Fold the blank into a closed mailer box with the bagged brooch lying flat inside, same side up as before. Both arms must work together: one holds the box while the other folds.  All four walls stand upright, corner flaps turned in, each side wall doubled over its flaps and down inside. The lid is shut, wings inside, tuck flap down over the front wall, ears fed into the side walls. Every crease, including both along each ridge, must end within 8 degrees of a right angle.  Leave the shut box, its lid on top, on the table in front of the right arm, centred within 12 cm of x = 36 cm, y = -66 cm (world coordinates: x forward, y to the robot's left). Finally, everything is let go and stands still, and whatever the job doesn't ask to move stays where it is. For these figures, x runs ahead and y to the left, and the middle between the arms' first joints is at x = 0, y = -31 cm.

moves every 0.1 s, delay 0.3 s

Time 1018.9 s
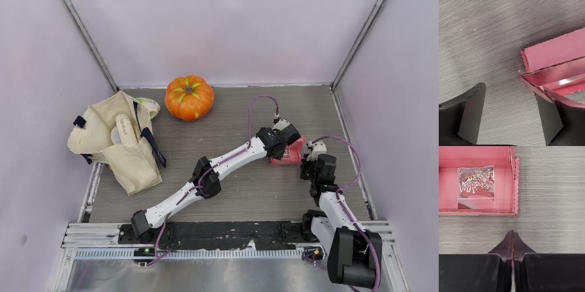C560 R586725360497558582600501503000 L550723378510581558594512468065

L508488499500500497500
L504499499
L500508499498500502500
L499510499498499503500
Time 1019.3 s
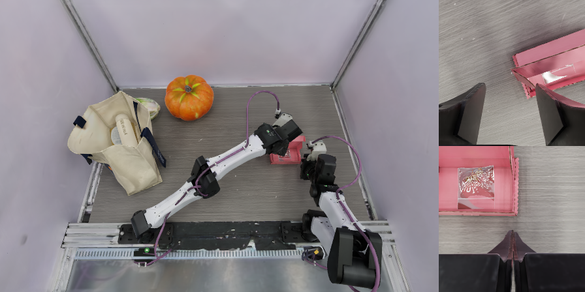C560 R586725360497558582600501503000 L554715378517577561594505467065

L498510500498499503500
L498509500498499503500
L498509500498499503500
L498509500498499503500
L498509500498499503500
L498509500498499503500
L499508500498499503500
L499508500498499503500
L499508500498499503500
L499508500498499503500
L499508499498499503500
L499508499498499503500
L499507499498500503500
L499506499498499503500
L500504499
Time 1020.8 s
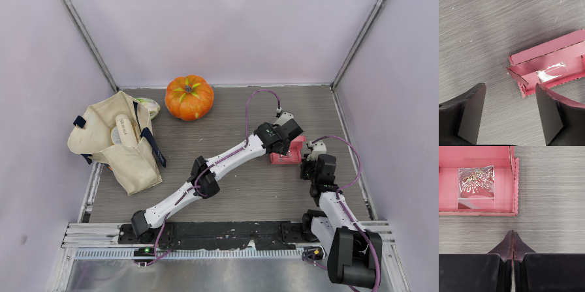C560 R586725360497558582600501503000 L554713378519577561594504466065

L500501500
hold
hold
hold
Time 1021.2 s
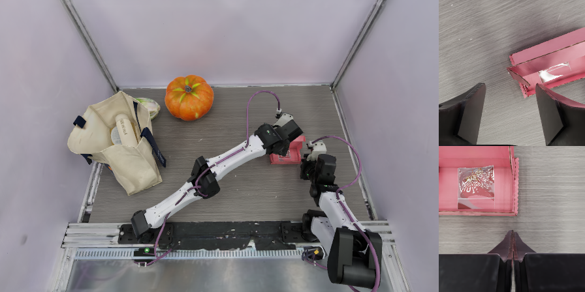C560 R586725360497558582600501503000 L554715378518578561594505466065

L500495492500501500500
L500491485
L497489476
L496485470
L499472476503501495500
L510447495510502484500
L510444508511502482500
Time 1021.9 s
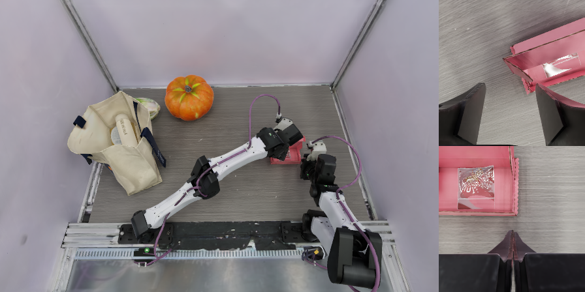C560 R586725360497558582600501503000 L550723373511582556593512465065

L500454508510503486500
L501458511509503487500
L502464512508503489500
L501467512508503490500
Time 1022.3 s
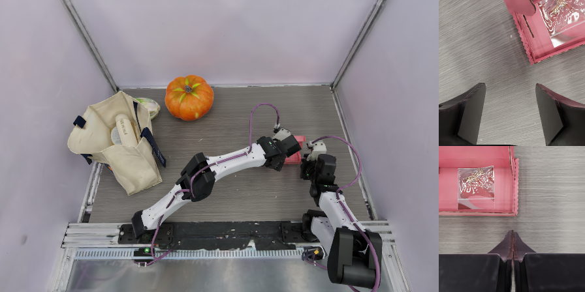C560 R586725360497557582600501503000 L548721365512583555592511462065

L500467512507503490500
L498466511507503491500
L501463512507503490500
L505462512507502490500
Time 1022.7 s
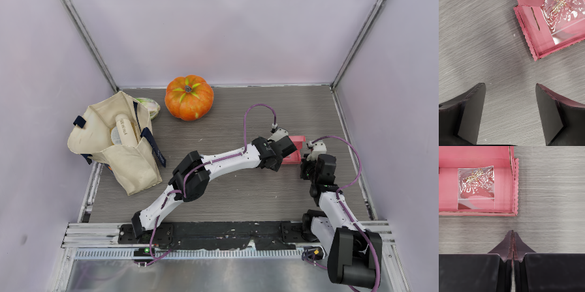C560 R586725360497557582600501503000 L545721364516581557591510460065

L506464512506502491500
L506466511505501491500
L505468510505501492500
L504469510505500492500
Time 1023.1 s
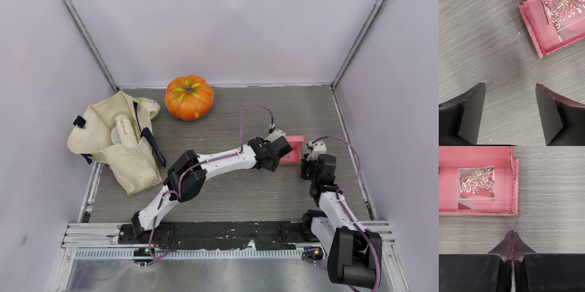C560 R586725360497557582600501503000 L544720364518580558591509459065

L504470509504500493500
L504477506503500495500
L503489503
L503500500
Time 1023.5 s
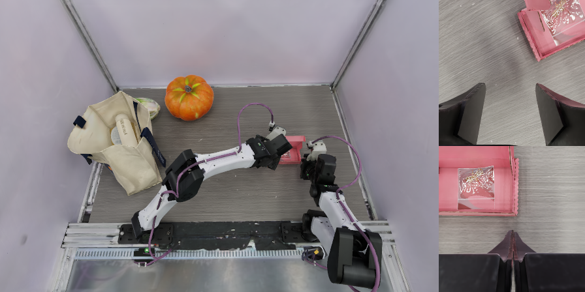C560 R586725360497557582600501503000 L545714366523577560591506458065

L502503500
L502503500
L502503500
L502504500
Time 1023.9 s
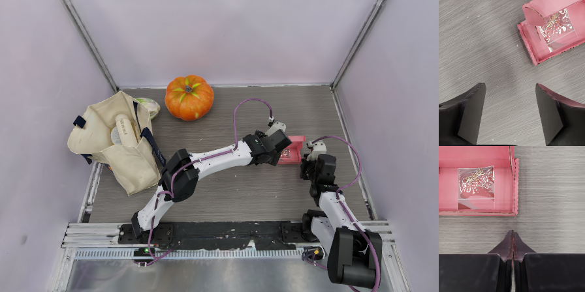C560 R586725360497557582600501503000 L545711367524575561591504458065

L501506499
L499508498
L499509498
L499509498
L499509498
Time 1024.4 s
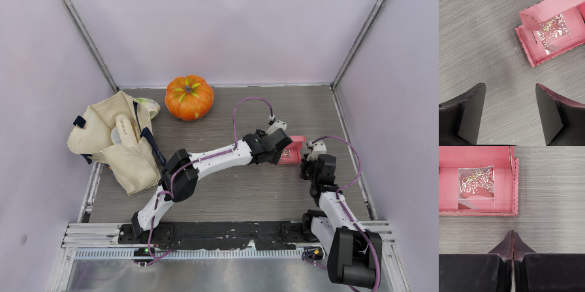C560 R586725360497557582600501503000 L546709368526574562591503458065

L499507498
L499504498
hold
hold
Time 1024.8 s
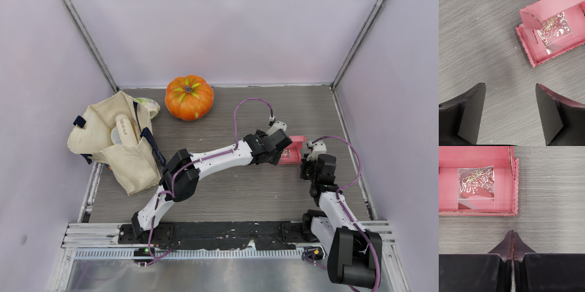C560 R586725360497557582600501503000 L546711368525575561591504458065

hold
L488498501502504499460
L476498504504507498460
L465496505505511497460
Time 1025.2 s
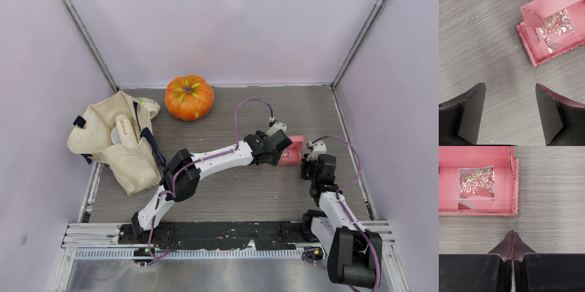C560 R586725360497557582600501503000 L545711367524576561591505458065

L464481512508512492473
L471467526511514487478
L476465531512515485491
L481471531512516486500
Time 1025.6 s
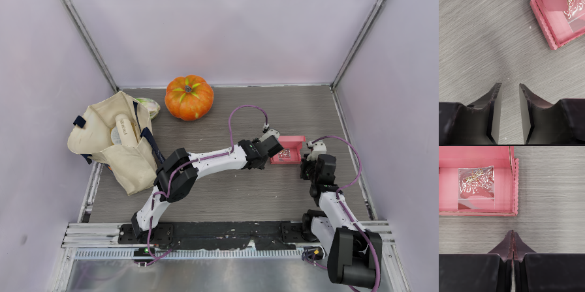C560 R586725360497557582600501503000 L536719365523579557587510452017

L489479523510513489500
L492483517509513491500
L495482513508512492500
L493481513507511492500
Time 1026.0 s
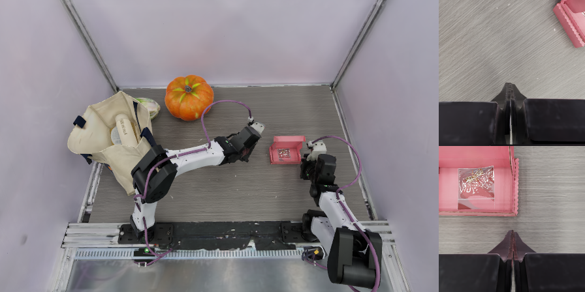C560 R586725360497557582600501503000 L525715372535573559583505444000

L491479514507509492500
L493479513507508492500
L494481510507507493500
L495482508507507493500
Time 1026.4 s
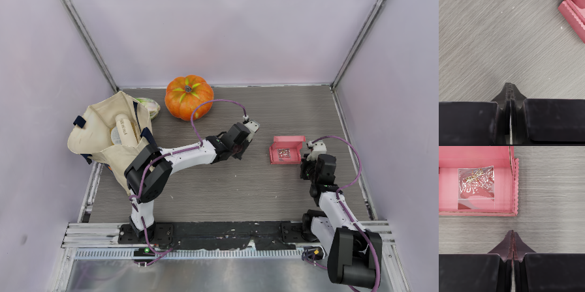C560 R586725360497557582600501503000 L522715376542571557577505437000

L495483508506506494500
L494483508506506494500
L495482508506505494500
L497482505506504494500
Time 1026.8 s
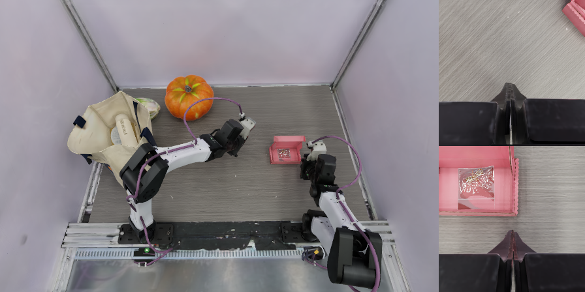C560 R586725360497557582600501503000 L519715378546569556574504433000

L499482504505503494500
L500483503505502494500
L500483503505501495500
L499483503505501495500
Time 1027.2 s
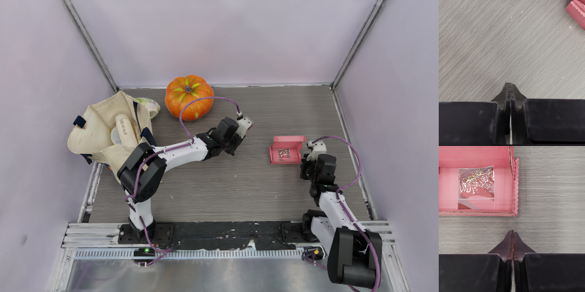C560 R586725360497557582600501503000 L517715379549568555572504431000

L499484503505501495500
L500485503504501496500
L501489504503500497500
L501495502
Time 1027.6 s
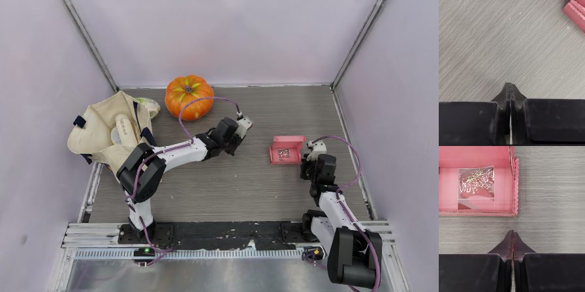C560 R586725360497557582600501503000 L517714379550567555571504430000

hold
L500503499
L500503499
L500503499
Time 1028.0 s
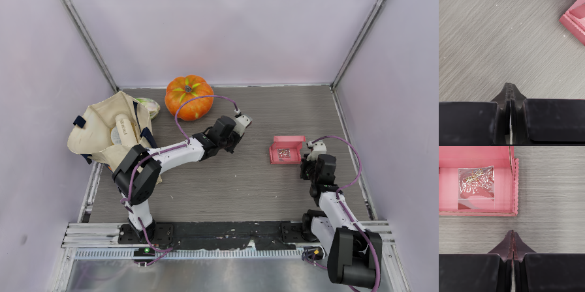C560 R586725360497557582600501503000 L518710380553563557571504430000

L500503499
L500503499
L500503500
L500503500
L500503499
L500503500
L500502500
L500502500
L500502500
L500502500
L500502500
L500502500
R495488499504500500540 L500502500
R490475497508500500540
R480469498510500500534
R474471497509501501500
R472479497505503502500
R475483498504506502500
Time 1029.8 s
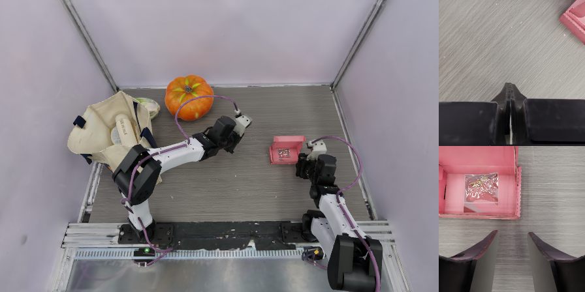C560 R584720361496551586600500505039 L517710380553563557571504430000

R475480504505510502500 L501498501
R473476511506512501500 L501498501
R479478513506513501500 L501498501
R482478516507515502500 L501498501
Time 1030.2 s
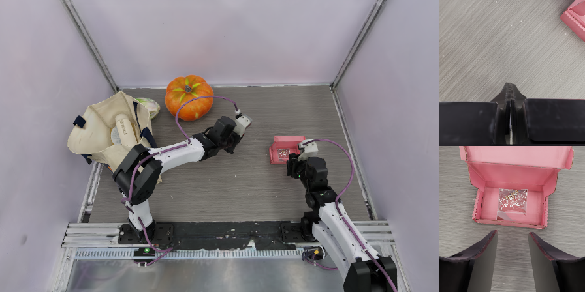C560 R572714360490543590599500512040 L517711380552564556571504430000

R486476517509516503500
R485474516509514503500
R485472516510512504500
R493475513509511504500
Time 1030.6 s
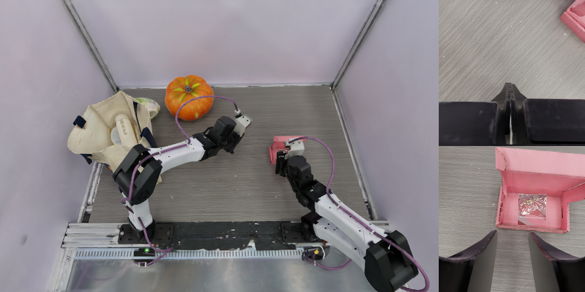C560 R562712362493544590600497509040 L517710380552564557571504430000

R498480514507509504500
R501483515506508503500
R500484516505506503500
R500486513504505503500
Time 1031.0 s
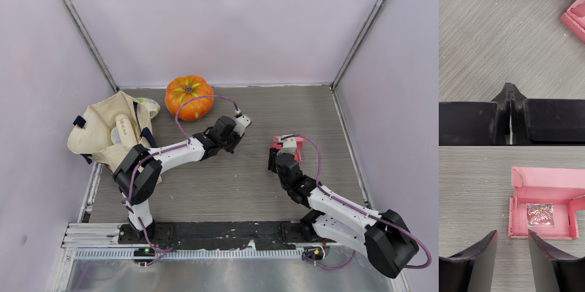C560 R557709365499540592600497503040 L518710380552564557571504430000

R501485513504505503500
R500485513504504502500
R499487514504504502500
R499487514503503502500
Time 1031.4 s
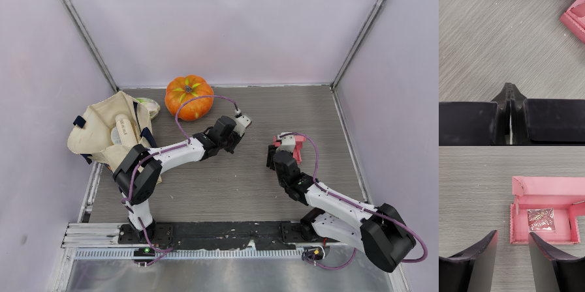C560 R556708367500539592600497501040 L518710380552564557571504430000

R500488511503503502500
R500487509503502502500
R499488506503502502500
R499489505503501501500
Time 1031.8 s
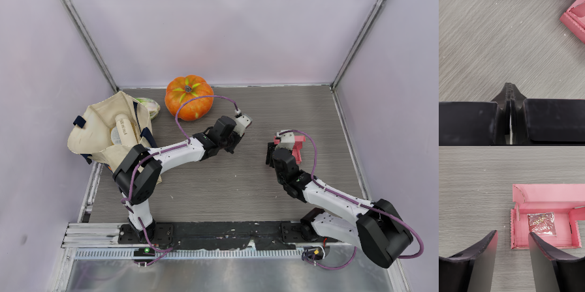C560 R556708370502539592600498499040 L518710380552564557571504430000

R500489505503502501500
R500490505503502501500
R500491504503502501500
R501494503
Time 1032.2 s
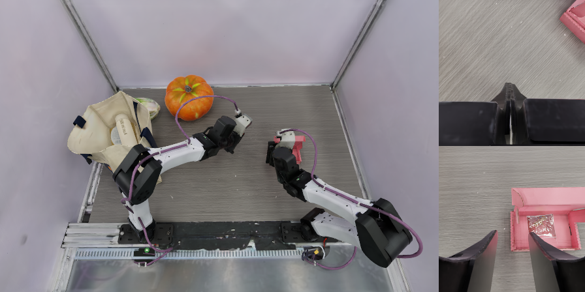C560 R556707370502538592600498499040 L518710380552564557571504430000

R502497501
R503499501
R502500500
hold
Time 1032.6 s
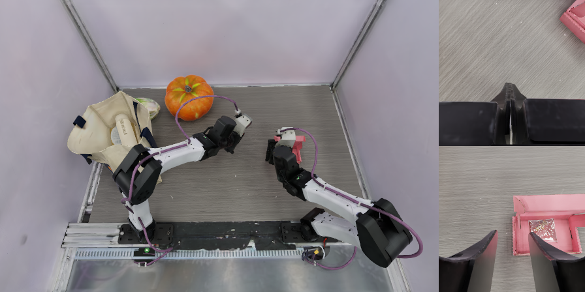C560 R556705371502536593600500498040 L518710380552564557571504430000

hold
hold
hold
R500501504
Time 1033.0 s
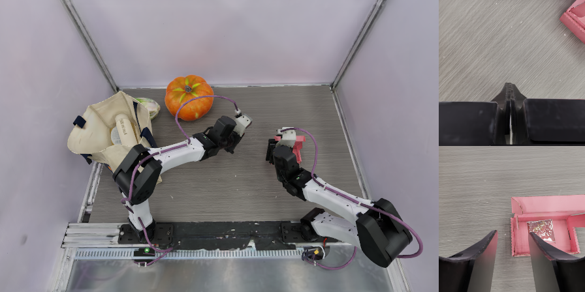C560 R556704372503535594600499497040 L518710380552564557571504430000

R500501509
R499501513
R498499515
R496497514500497502500
R495496513501496502500
R494496510501496502500
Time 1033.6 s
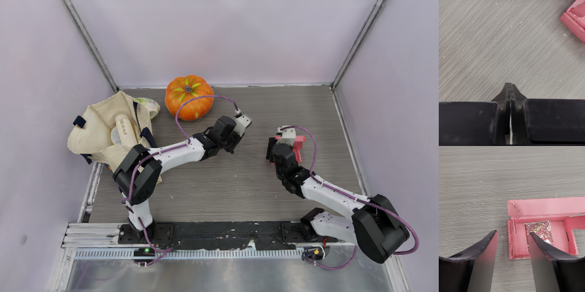C560 R557705374506536593600498494040 L518710380552564557571504430000

R493498509501496501500
R493499509500496501500
R494498509500497501500
R495497508500497501500
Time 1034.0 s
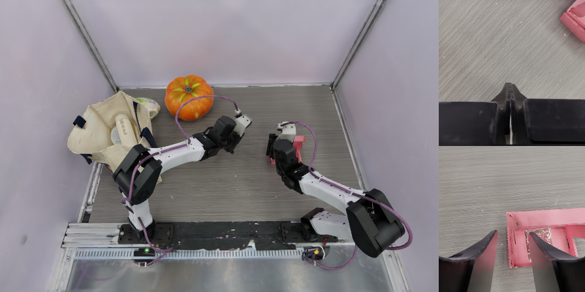C560 R558705377506536593600499494040 L518710380552564557571504430000

R495497506501497501500
R495498504501497501500
R496499502500497501500
R496499501
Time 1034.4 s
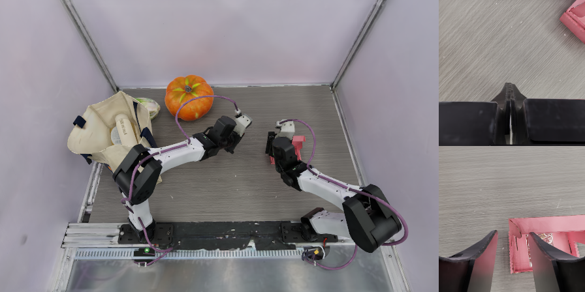C560 R557705380505536593600498495040 L518710380552564557571504430000

R496499501
R496499501
R496499500
R498500500
